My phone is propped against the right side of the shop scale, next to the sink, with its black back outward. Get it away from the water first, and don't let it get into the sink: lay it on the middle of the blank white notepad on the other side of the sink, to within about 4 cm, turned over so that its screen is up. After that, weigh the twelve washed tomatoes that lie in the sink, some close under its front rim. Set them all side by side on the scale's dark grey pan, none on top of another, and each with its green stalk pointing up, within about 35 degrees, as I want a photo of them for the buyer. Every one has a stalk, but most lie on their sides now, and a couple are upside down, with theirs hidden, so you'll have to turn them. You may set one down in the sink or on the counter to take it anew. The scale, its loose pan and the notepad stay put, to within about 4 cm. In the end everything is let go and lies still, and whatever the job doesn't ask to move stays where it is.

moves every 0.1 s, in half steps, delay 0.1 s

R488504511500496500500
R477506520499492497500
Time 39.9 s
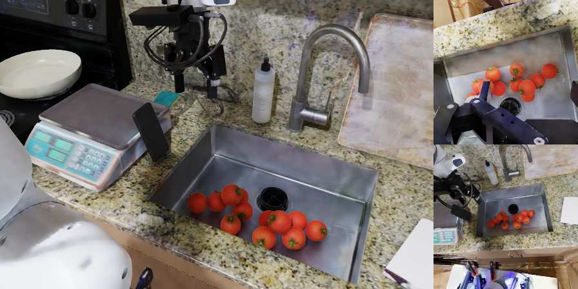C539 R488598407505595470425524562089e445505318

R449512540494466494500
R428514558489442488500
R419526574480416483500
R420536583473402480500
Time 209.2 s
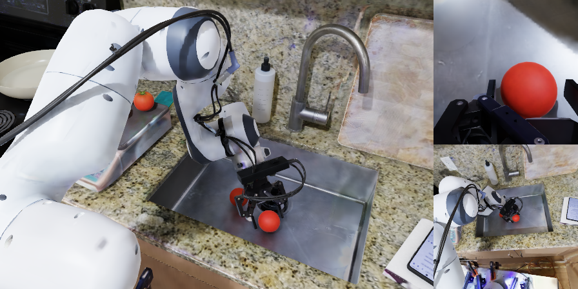C539 R538701406532579447407515466078e475556380

R503504499
hold
hold
hold
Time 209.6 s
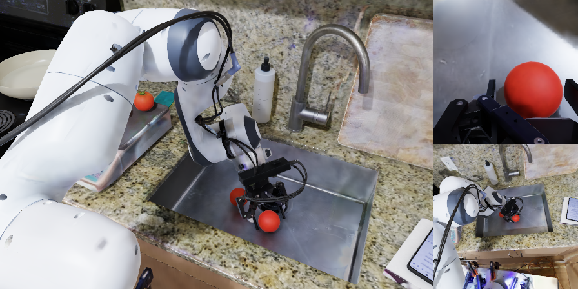C539 R538702406532579448407516466078e475556380

hold
R498498499500500500460
R498498499500500500460
R498498499500500500460
R498498499500500500460
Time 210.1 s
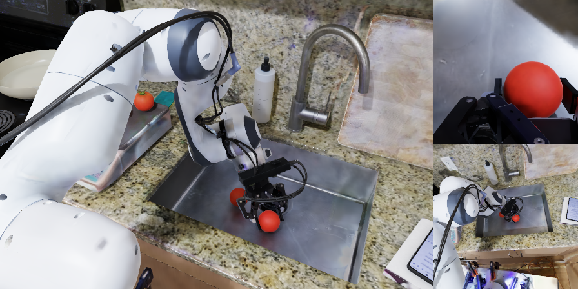C539 R538702406532579448407516466060e475556380

R498498499500500500460
R498498499500500500460
R498498499500500500460
hold
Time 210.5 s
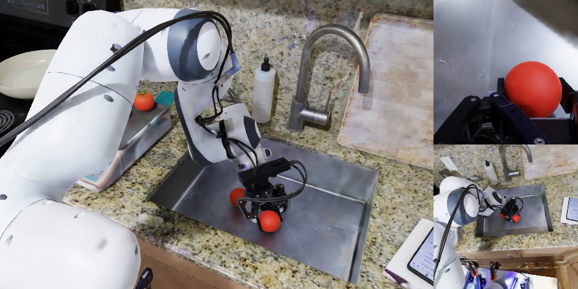C539 R538702406533579448407516465059e475554379

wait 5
R497492501
R496484501
R488458504502498513490
R479432506504496527490
R472420501509492549490
R464414494515492570490
R463422479521488583490
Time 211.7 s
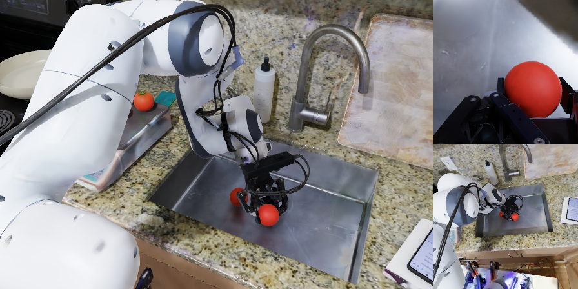C539 R536695408518587453408497460059e480548372

R461434470526486587490
R455454464533482585490
R447470462538480582490
R440484464546478578490
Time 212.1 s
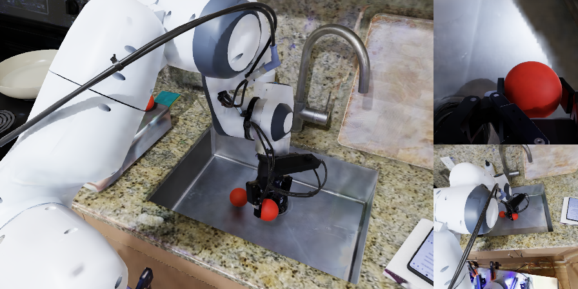C539 R532689403484593468420469449059e492541359

R439492467551478574490
R442494470560480568490
R449494475565482564490
R459502484571484559490
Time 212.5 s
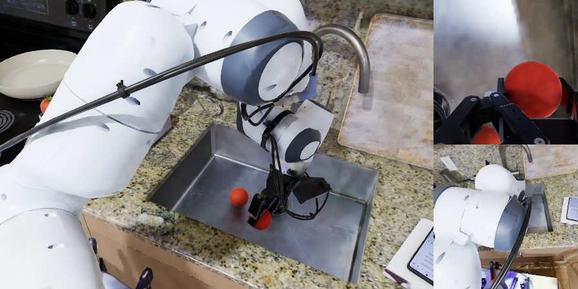C539 R525690397455589490439462431059e504541345

R467514491577486555490
R475536505575488548490
R481556513570492542490
R486556523551496530490
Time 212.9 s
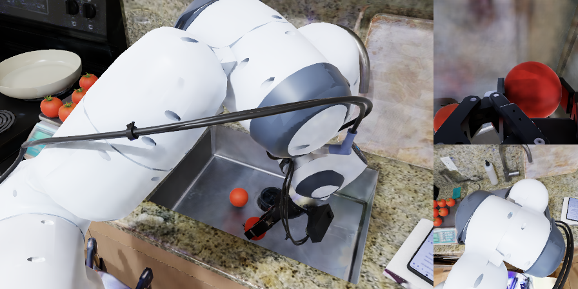C539 R521695392438577513451475416059e514547333

R493548534535500522490
R501528540521502513490
R506512544514502509490
R507502542511502506490
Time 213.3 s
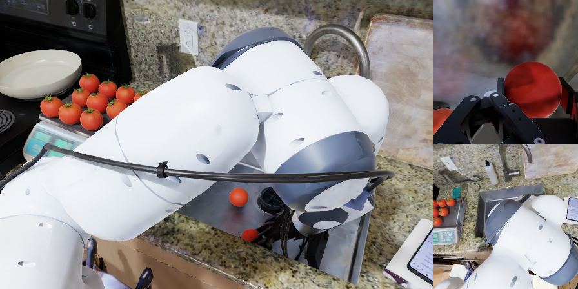C539 R520700392434573518454479414059e519554328

R508502539509502505490
R506502532509504505490
R508502528509504505490
R508502528509504505490
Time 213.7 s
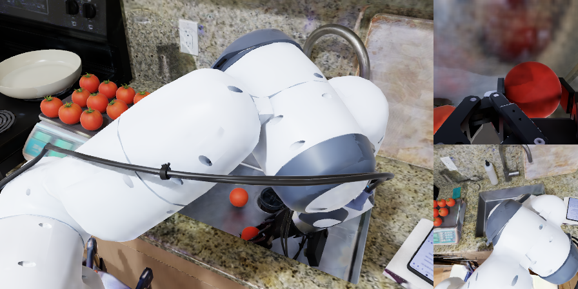C539 R520700394433572519454480414059e519555328

R506502525507504504490
R504502518505502504490
R503504509
R501504504
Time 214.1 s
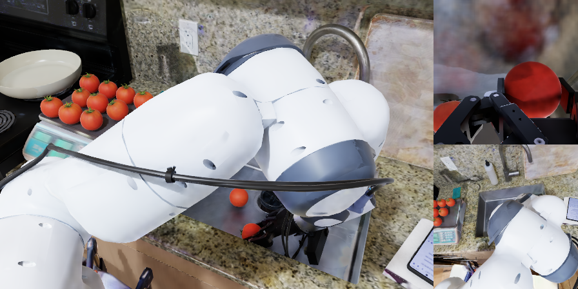C539 R521700396432570521453481414059e520556328

hold
hold
hold
hold
R500500500501500498520
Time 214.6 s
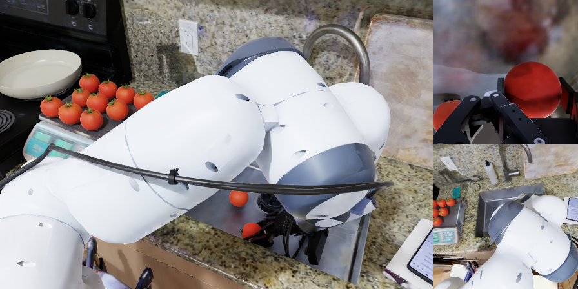C539 R521700397432570522453481414059e520557328

R500500500501500498520
R503494499501502498520
R505486497499502497513
R515464492490498486500
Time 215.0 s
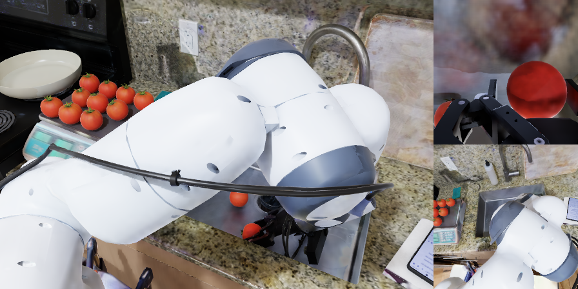C539 R521701398432570522453482414079e520557329

R524442491483494475500
R526430485468488456500
R521424480456482441500
R508428475447480430500
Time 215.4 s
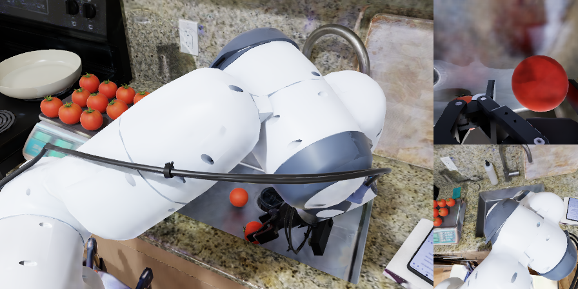C539 R526697400441579516453482414079e515551333

R497430472445478423500
R487436470448480422500
R483440469452482421500
R485440470458484423500
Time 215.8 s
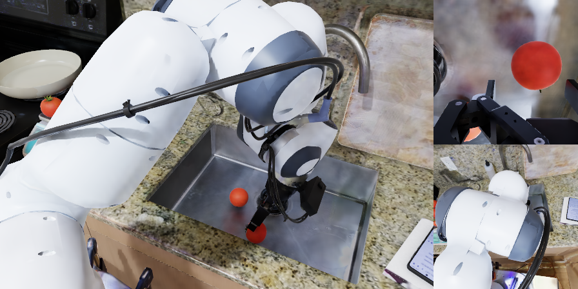C539 R525692402471595489457477413079e500539347

R489438471462486424500
R492436474466486424500
R492434479469486422500
R491436482471486421500
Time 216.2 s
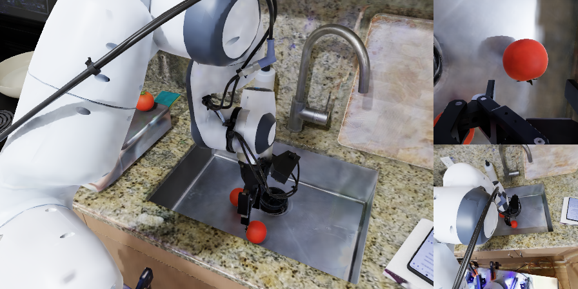C539 R522688402508595469457475413079e482533359

R489438484471486421500
R491454482474488426500
R499470485478488432500
R510492482486492447500
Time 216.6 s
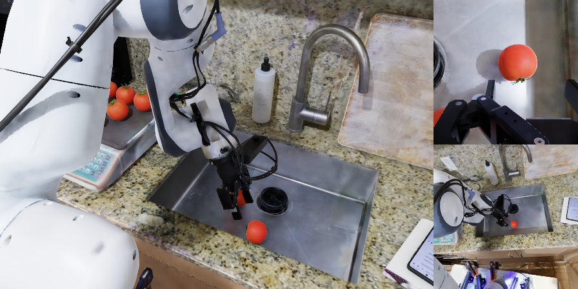C539 R518684403542581458457477413079e468533367

R523508480492496461500
R531504483496500473500
R535494488499502483500
R533482496502502486500
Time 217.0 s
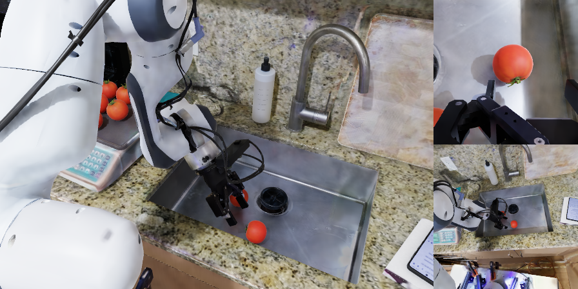C539 R517688400552573456457478413079e463537372

R528474499502502488500
R521472501504502489500
R518472497504500489500
R514476496503500491500
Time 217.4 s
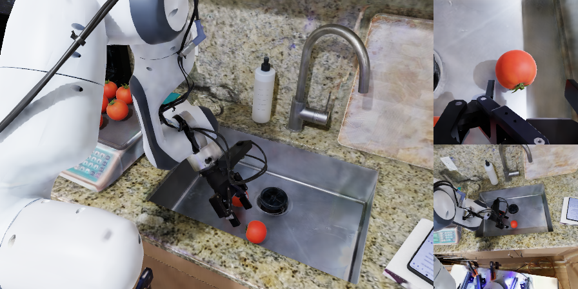C539 R520688401554572456456480413079e463538373

R506478496502500494500
R500482494
R496486494
R494492492
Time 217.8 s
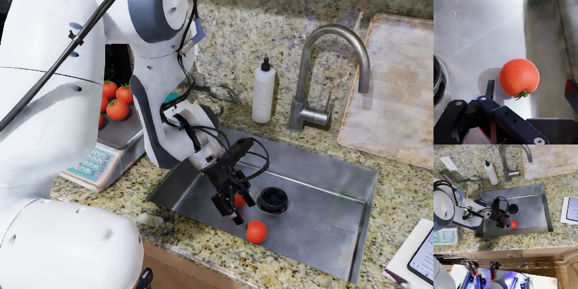C539 R521685401556571457455482413079e463537372

R494496492
R496500492
R499502497
hold
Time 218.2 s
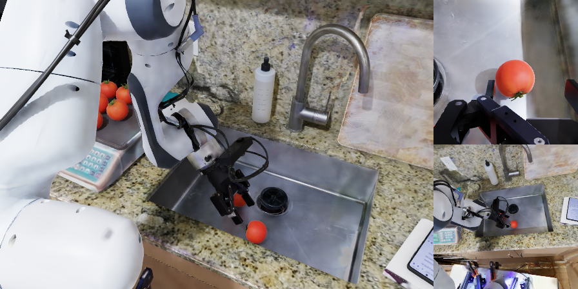C539 R521685400556571456455481413079e462536371

hold
R501504503
R501504503
R501504503
R501504503
R501504503
R501504503
R501504503
R510516501
R519530500
R535560490
R546592482
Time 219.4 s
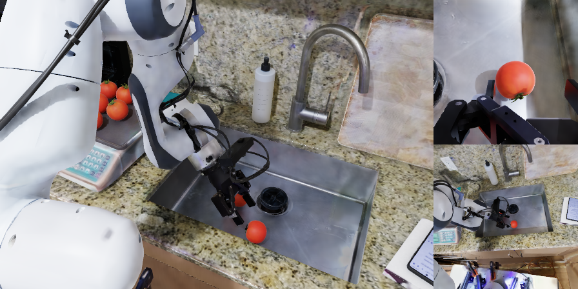C539 R522686399556571457456482412079e463537372

R545598479
R540596482
R528574492
R518552502
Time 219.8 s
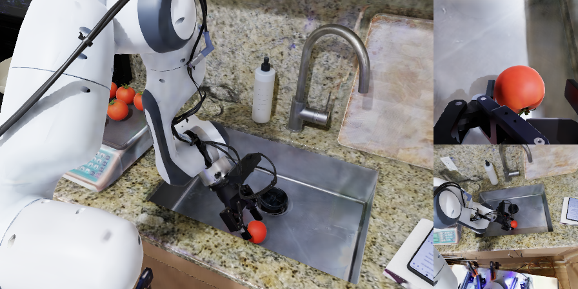C539 R527697394555571456455481413079e466543376

R512532508
R509518511
R509514511
R508512509
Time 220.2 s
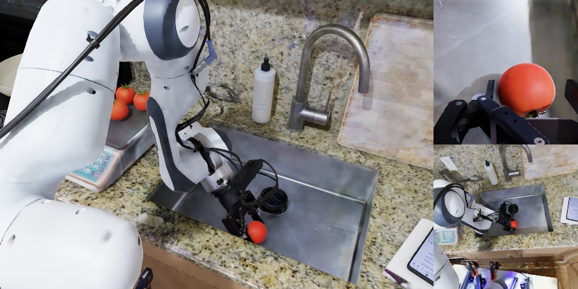C539 R528699395555571457455481412079e467547378

R506512506
R504512501
R502510501
R500506500
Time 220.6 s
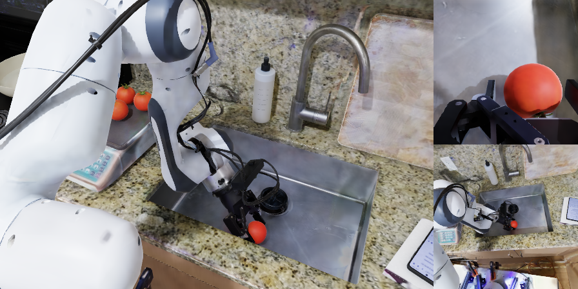C539 R529701395556571457455482413079e467548378

hold
R496498501
R496496501
R496496501
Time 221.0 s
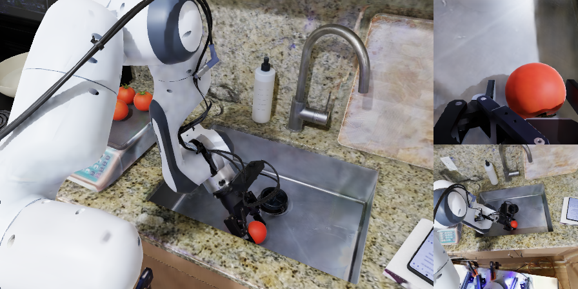C539 R529702395555571457455482413079e468549379

R498496499
R498496499
R501496498
R500494500
R500494500
R498494499
R498494499
R498494499500500500460
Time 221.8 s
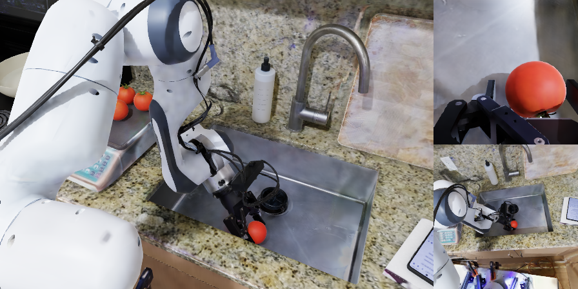C539 R529702396555571457455482413079e468549379

R499496497498500499460
R499496497498500499460
R499496496498500499460
R499498496498500499460
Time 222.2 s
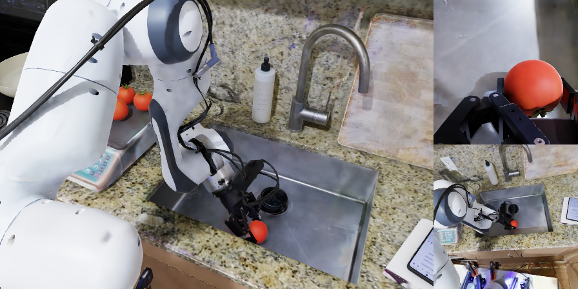C539 R529701396555571457455482412059e468548379

R499498496498500499460
R499498496498500499460
R499498496
R499498496
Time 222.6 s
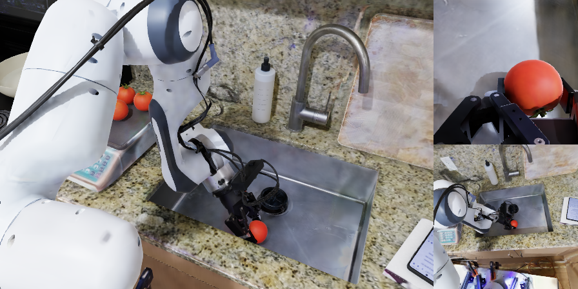C539 R529701396555571457455482413059e468548379

R499498496
hold
hold
hold
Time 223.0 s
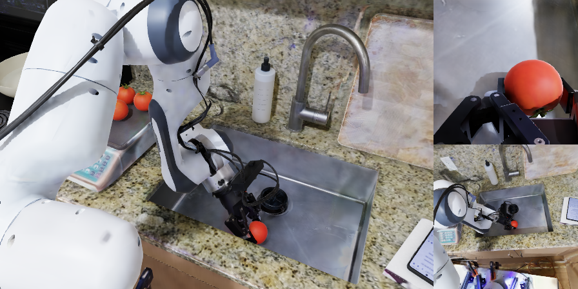C539 R529701395555571456455481413059e468548378

R499490504
R498484506
R491448516
R481414525
R451376541504502508490
R422348550508504515490
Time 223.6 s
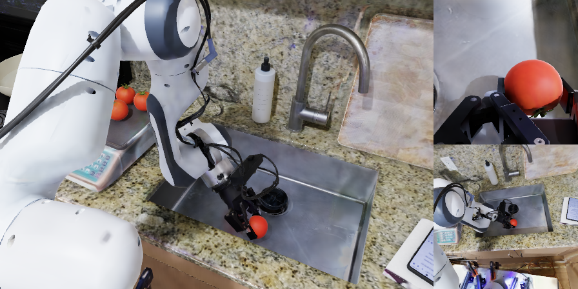C539 R527691400556571457455482412059e465540373

R387346555516506528490
R363354552521508539490
R350372545527510551490
R348386540531512559490
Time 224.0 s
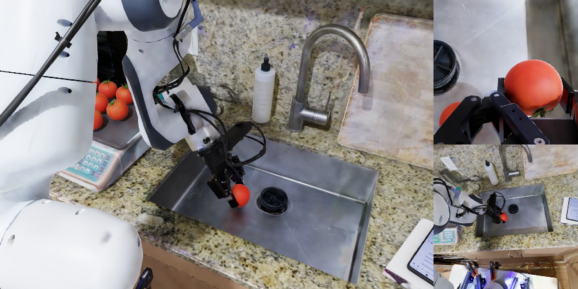C539 R510673410544582462455483412059e462527362

R351396537532512561490
R353402542536512564490
R355404549538512563490
R355404556538512563490
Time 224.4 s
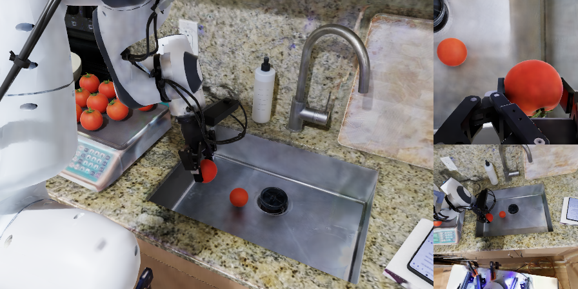C539 R487657415513595472453481414059e458515347

R358404561539514561490
R358402561539514561490
R358402561536514562490
R359400559534514562490
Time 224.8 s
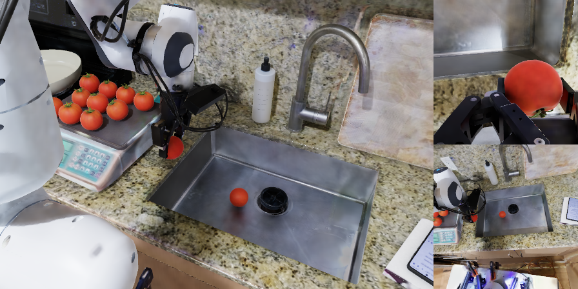C539 R464643423480597489453481414059e453510336

R358406561534514564490
R357414564534514564490
R352448567532514561490
R347480569529514558490
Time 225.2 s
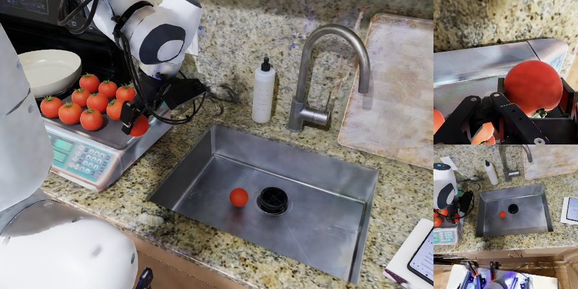C539 R441630431450586505454478414059e450508332

R380530557522510543490
R417570548516508528490
R463584542510506514490
R489580539508506507490
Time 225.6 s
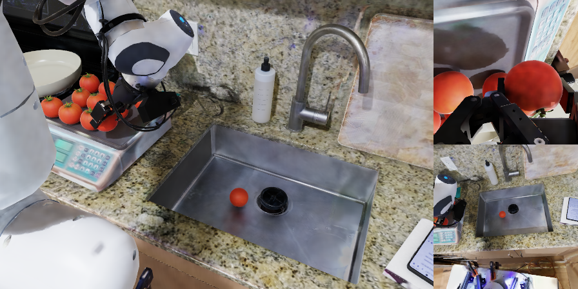C539 R424634434435575512456476413059e450509335

R505558537508506503490
R508536540508508501490
R508518540506508500490
R508518539506506500490
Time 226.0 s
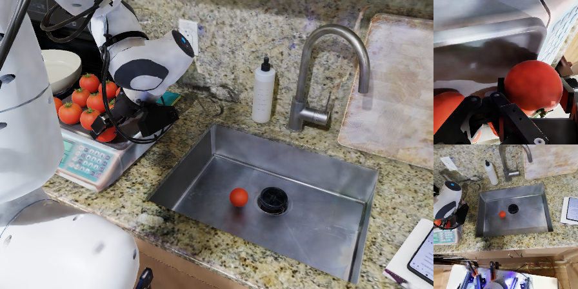C539 R424640434434574512456475414059e452511340

R508518539506506500490
R508518539506506500490
R508518539506506500490
R506518534504504499490
R503512524
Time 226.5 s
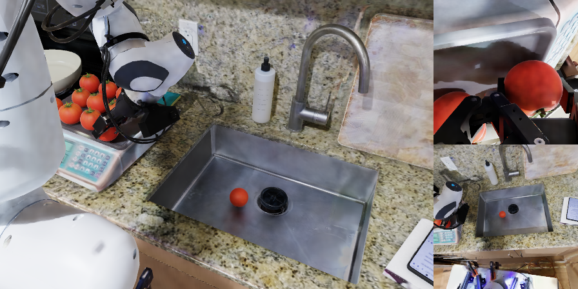C539 R424641437434574515454477414059e452511341

R500506513
R502506507
R501506503
R502504501
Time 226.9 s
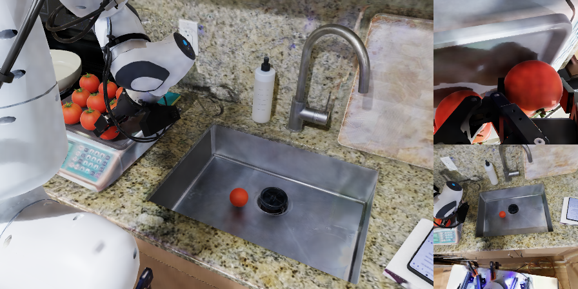C539 R424641439434573516455477414059e453512343

R502504501
R502504501
R502504501
R502504501
R502504501
R502504501
R502504501
R502504501
R502504501
R502502501501502498520
R502502501501502498520
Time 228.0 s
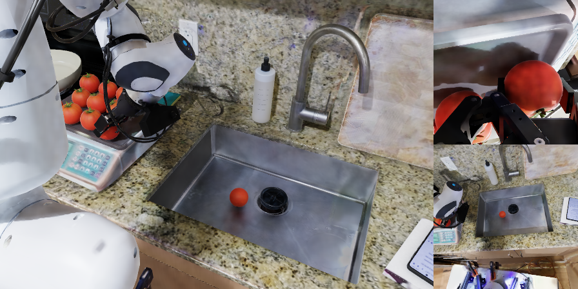C539 R424641439434573516455477414059e453512343

R506496500501502498520
R505486497500500500513
R522452497
R539420498
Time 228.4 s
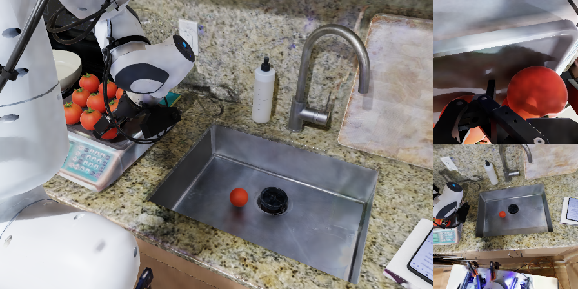C539 R426642441435574517453479414078e453512343

R587410486
R629406473497496501500
R665442460498494499500
R680478452501490498500
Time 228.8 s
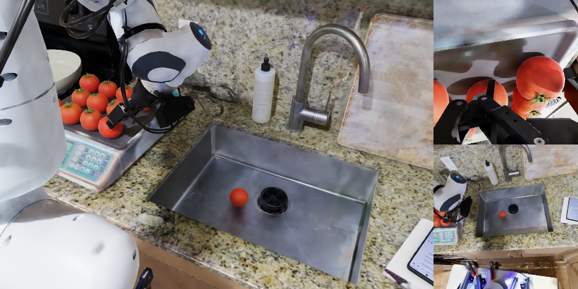C539 R441634442435574519453481414078e456512341

R676520451504486499500
R667546454506480500500
R660568462506478502500
R656578467506476502500
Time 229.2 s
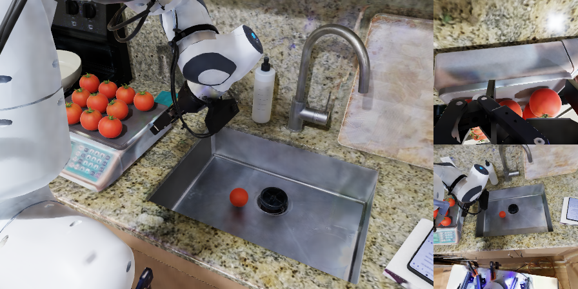C539 R469640436437575520457487411078e464515343

R654584473507476504500
R654584475509476505500
R650588478510476508500
R648592479510478508500
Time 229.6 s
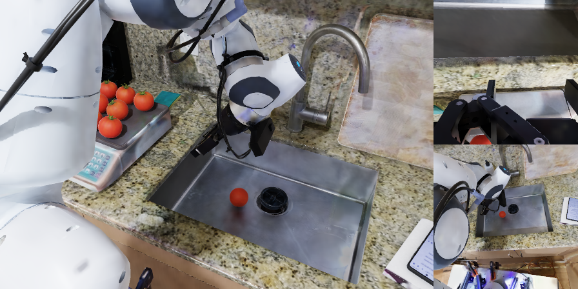C539 R495658432437575518466494406078e479527353

R641600481511478510500
R636606484511478510500
R616602488509480511500
R600598491507484511500
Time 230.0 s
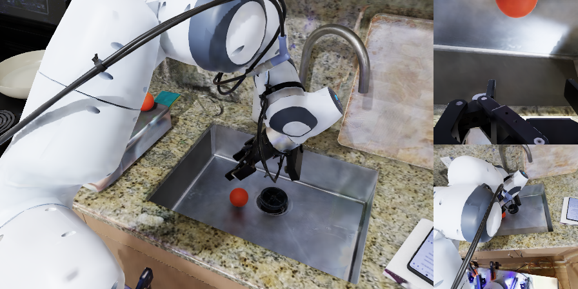C539 R513675430435574518472499404078e492541359

R564572496503488509500e573600503
R536546499501490509500e552572494
R515510501499494508500
R508482503500494506500
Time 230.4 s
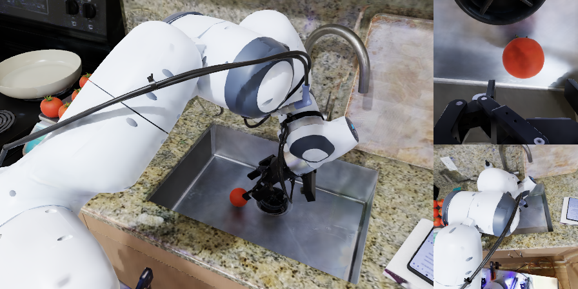C539 R521690430433572517476501403078e501555362

R506466500500496506500
R504458495498496506500
R503460492498496506500
R500462487497496508500
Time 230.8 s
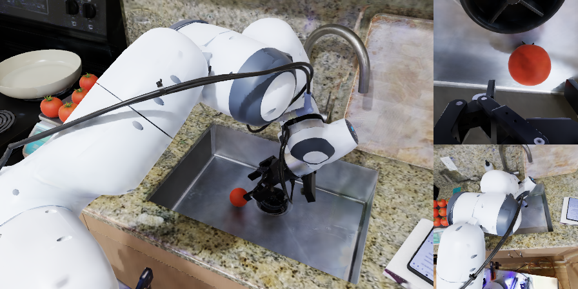C539 R521689431432572517478502403078e502557361

R501466490498498506500
R501472490
R498480493
R495488496
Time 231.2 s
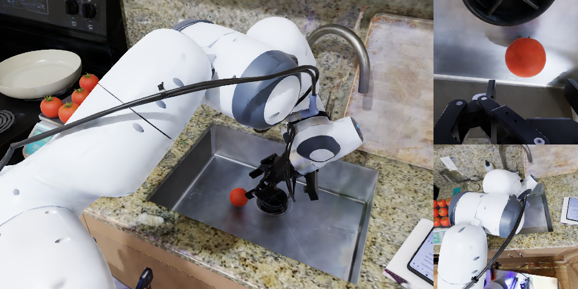C539 R522686430431570516478501402078e503557360

R492494499
R491500497
R493502496
R496504494
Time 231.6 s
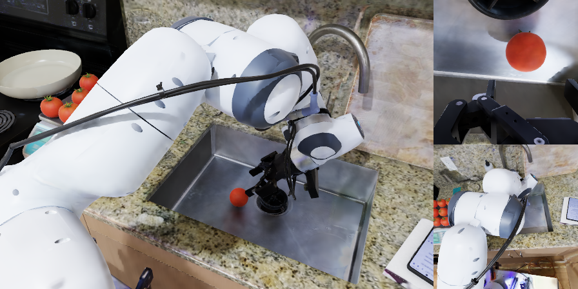C539 R522685430430570516478500402078e503556360

R499504496
hold
hold
R504502501
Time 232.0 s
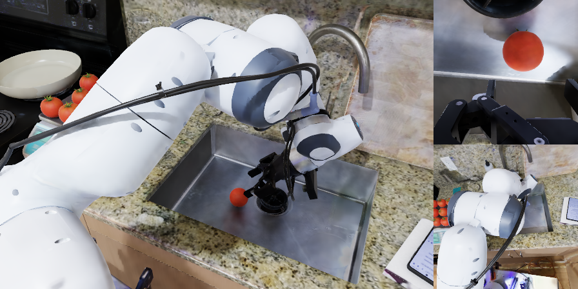C539 R521685429430570516478500402078e503556360

R504502501
R504504501
R502504501
R502504501
hold
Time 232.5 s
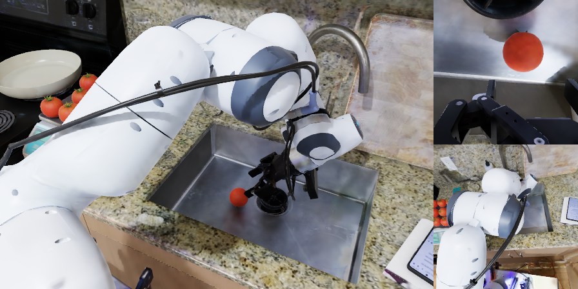C539 R521685429431570516478500402078e502555360

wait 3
R492514504
R485528506
R472560510
R460588514
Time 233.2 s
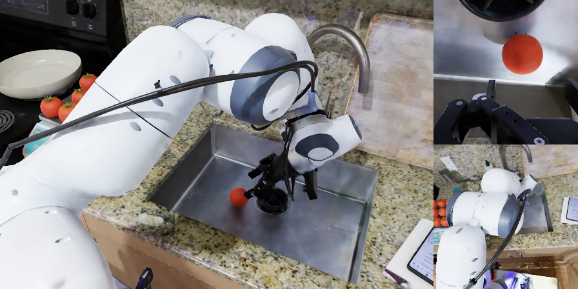C539 R520687429431571515478499402078e502557361

R458594518
R460588520e520562511
R475564519503504503500e521550501
R487542519505504504500
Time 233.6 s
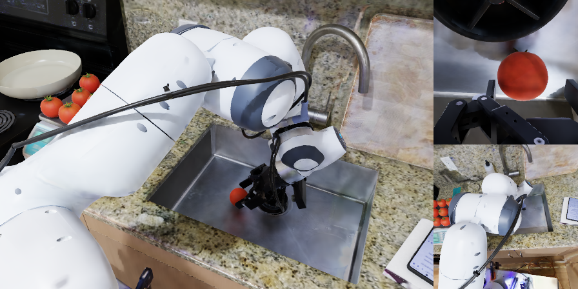C539 R514699430432572514479499402078e502561363

R500520513503504503500
R507510511
R507506511
R505506510
